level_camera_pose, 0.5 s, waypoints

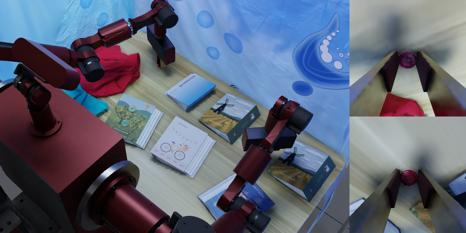R 300 1287 826, -1 100 5, 100 0 9, 27. L -53 1288 1262, 1 100 0, 46 0 -89, 27. Camera 1300, 0 79 61, 100 0 0
R575822456499600505600500509027 L487822566501600500546500411027

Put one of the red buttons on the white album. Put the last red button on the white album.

R568814456500600503600500503020 L487822566501600500546500411019
